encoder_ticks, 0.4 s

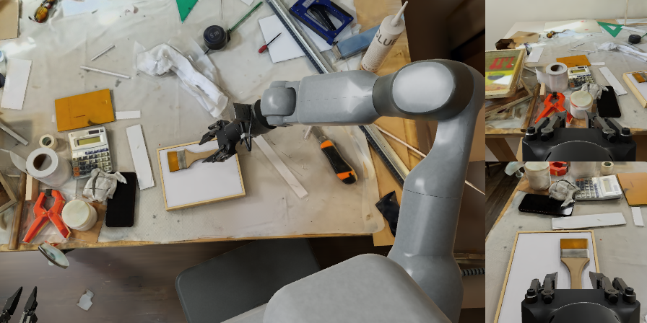R joints 56 62 -121 97 92 1 -24, 494 3 73, 11 63 -77, 98 -18 -1, 51. L joints 149 -49 -118 -122 -62 25 42, 295 455 237, 76 -30 -57, -37 -93 0, 30. Camera 127 41 1193, 26 -11 -96, -38 -93 0
2680,2757,666,3148,3099,2059,1780,51,3749,1496,711,655,1340,2334,2530,30

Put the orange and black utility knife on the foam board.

2696,2747,663,3159,3099,2055,1781,55,3749,1496,711,655,1340,2334,2530,30
